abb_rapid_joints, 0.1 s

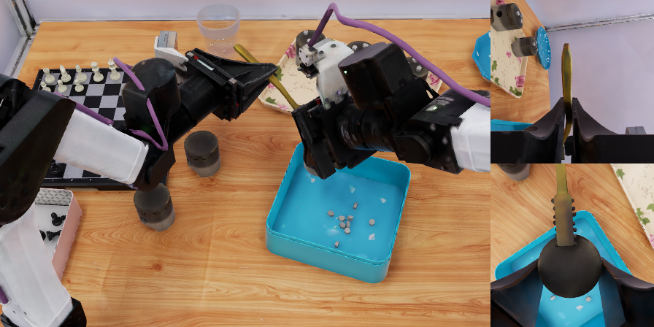R joints 44 81 54 -12 3 2, 289 -41 134, 60 49 -64, 64 -77 1, 56. L joints -25 97 37 60 13 -82, 386 46 191, 79 -61 -1, -8 -11 99, 7. Camera -245 9 765, 62 8 -78, 6 -100 -5
T_ROB_R: MoveAbsJ [43.8,81.5,53.6,-11.8,3.3,2.5], vmax, fine, tool0;
T_ROB_R: g_MoveTo 56.0;
T_ROB_L: MoveAbsJ [-24.7,96.7,37.0,59.6,12.6,-81.7], vmax, fine, tool0;
T_ROB_L: g_MoveTo 7.1;

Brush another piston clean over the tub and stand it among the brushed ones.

T_ROB_R: MoveAbsJ [43.8,81.3,53.7,-12.1,3.1,2.5], vmax, fine, tool0;
T_ROB_R: g_MoveTo 40.1;
T_ROB_L: MoveAbsJ [-30.8,96.8,36.9,60.7,12.8,-80.7], vmax, fine, tool0;
T_ROB_L: g_MoveTo 0.0;
